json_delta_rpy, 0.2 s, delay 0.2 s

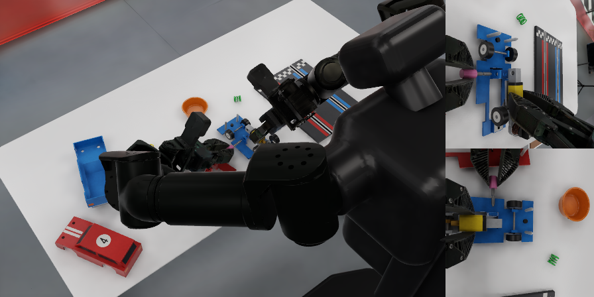R 419 -52 59, 44 4 -90, 10 -100 1, 24. L 453 29 27, 10 -83 -55, -100 -9 -4, 13. Camera -280 566 1170, 51 -36 -78, -59 -81 -1

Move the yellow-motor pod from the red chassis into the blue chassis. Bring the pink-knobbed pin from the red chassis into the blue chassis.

{"right": {"position": {"x": -0.6, "y": 1.1, "z": -7.5}, "rotation": {"roll": 0.0, "pitch": 0.1, "yaw": -0.2}, "grip": 0.12}, "left": {"position": {"x": -0.4, "y": -3.9, "z": 0.1}, "grip": 0.00}}
